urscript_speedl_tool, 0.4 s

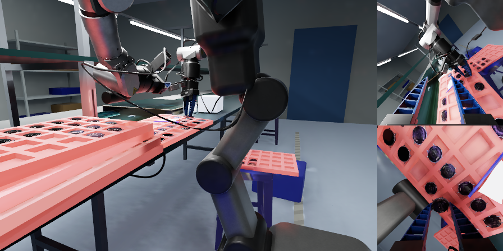R 2 171 1058, -7 97 -23, -39 18 90, 44. L -104 7 930, 37 -1 93, 69 67 -27, 60. Camera 245, 0 21 98, 100 0 0

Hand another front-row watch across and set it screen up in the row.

speedl(in_tool([0.123, -0.059, -0.170, 1.23, 0.90, 0.21]), a=5) # right
rq_move(174) # right
speedl(in_tool([0.000, 0.000, 0.017, 0.00, 0.00, 0.00]), a=5) # left
rq_move(106) # left
